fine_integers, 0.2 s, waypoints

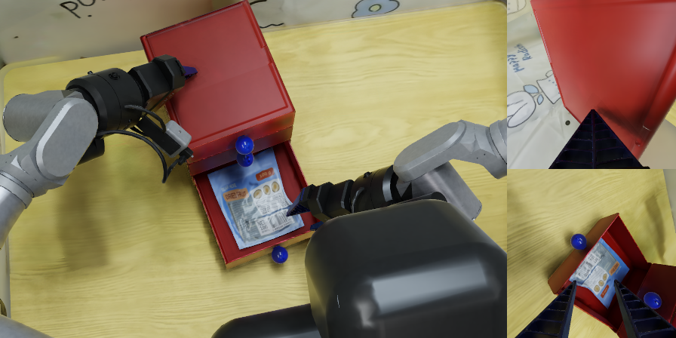R 252 -18 118, 4 59 -81, 50 68 53, 51. L 501 111 233, 33 -69 -64, -9 65 -75, 0. Camera 48 109 1266, 26 -6 -96, -21 -98 0
25207,-1796,11765,-7678,-27634,-9219,5111,50132,11138,23267,-3271,26034,-11653,0

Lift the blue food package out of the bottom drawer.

27828,-2263,11616,-13794,-26922,-5019,5190,49740,11455,22506,-3451,26149,-11618,0
